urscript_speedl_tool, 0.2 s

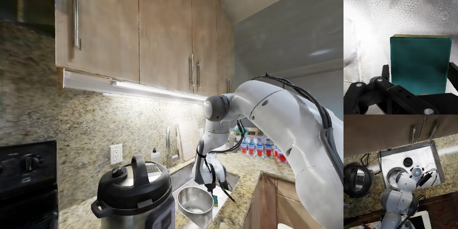R 251 574 746, 6 98 19, -29 20 -94, 75. Camera 436, 0 -1 100, 100 2 0

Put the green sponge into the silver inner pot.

speedl(in_tool([0.001, 0.001, -0.002, 0.00, 0.00, 0.00]), a=5)
rq_move(0)
